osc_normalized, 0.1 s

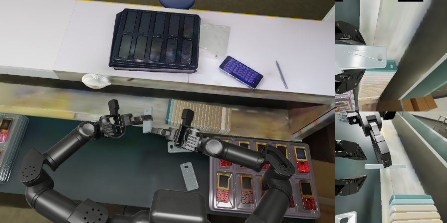R 440 108 130, 29 69 -67, 5 -71 -71, 39. L 513 164 93, 40 -63 -67, 6 -70 71, 60. Camera 59 33 1245, 41 2 -91, 10 -99 2

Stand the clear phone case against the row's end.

[0.000, 0.000, 0.000, 0.000, 0.000, 0.000, 0.28, 0.000, -0.003, 0.001, 0.005, -0.007, -0.004, 0.17]
